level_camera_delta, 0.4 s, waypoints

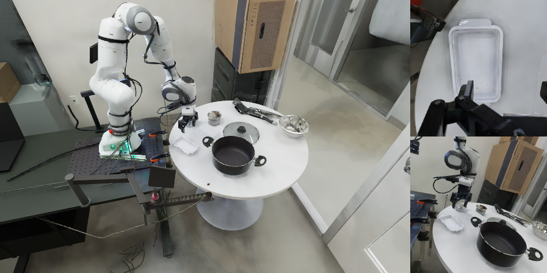R -101 907 1070, -3 100 0, 69 2 73, 82. Camera 1022, 0 67 74, 100 0 0

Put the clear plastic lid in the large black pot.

R500498498500500497501
